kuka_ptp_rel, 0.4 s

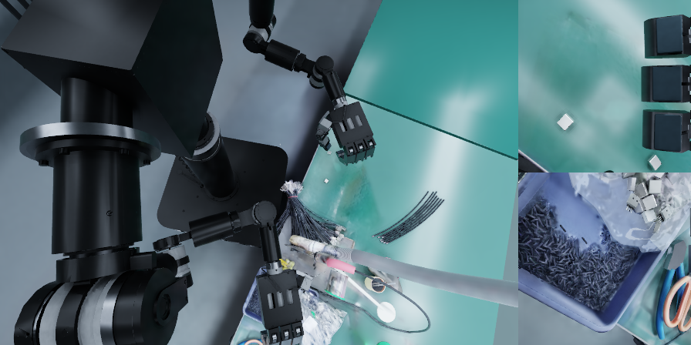R joints 96 -91 -99 -69 90 -98 -88, 361 -433 89, -9 5 -99, 30 95 2, 92, tips -112 -49 140, -142 -152 136, -118 -173 136, -92 -192 128. L joints -82 -77 -96 92 -87 -46 -84, 453 88 103, 0 12 -99, 92 -38 -5, 31, tips -112 68 129, -100 102 127, -78 123 128, -54 140 120. Torso joints 42. Base. Camera 254 -315 920, -6 31 -95, 98 20 0

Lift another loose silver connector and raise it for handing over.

R: PTP_REL {A1 6.83, A2 0.16, A3 3.42, A4 9.14, A5 0.97, A6 -2.82, A7 2.42}
R: GRIP(99.7)
R: SET_thumb({thumb_x -0.1, thumb_y 3.3, thumb_z 1.5})
R: SET_index({index_x -6.1, index_y -6.9, index_z -1.3})
R: SET_middle({middle_x -5.8, middle_y -7.1, middle_z -1.3})
R: SET_ring({ring_x -5.5, ring_y -7.3, ring_z -1.6})
L: GRIP(30.4)
SET_base({forward -0.1, left 0.0, turn_left 0.17})
